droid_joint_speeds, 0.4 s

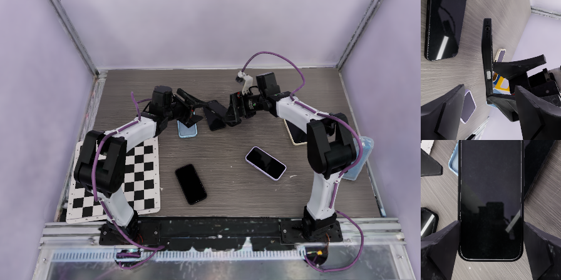R joints 19 112 79 -14 -38 4, 412 -53 106, 30 76 -57, 60 -62 -50, 75. L joints -19 101 61 7 22 -77, 419 59 136, 61 -60 -51, 37 -36 86, 60. Camera -162 16 953, 48 1 -87, -1 -100 -2

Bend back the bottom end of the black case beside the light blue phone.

[0.00, 0.00, 0.00, 0.00, 0.00, 0.00, 0.35, -0.07, 0.33, 0.19, 0.13, -0.06, -0.09, 0.45]
